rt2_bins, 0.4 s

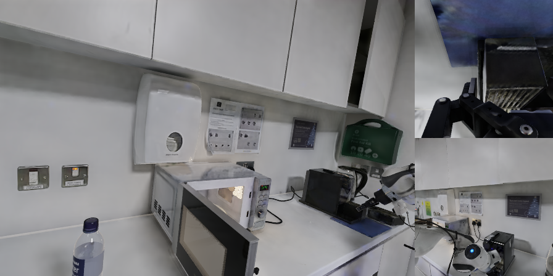R 416 -409 69, 64 6 -76, -9 100 1, 86. Camera -103 966 483, 85 -51 -10, -50 -86 12

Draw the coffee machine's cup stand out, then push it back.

0 128 128 128 128 128 128 121
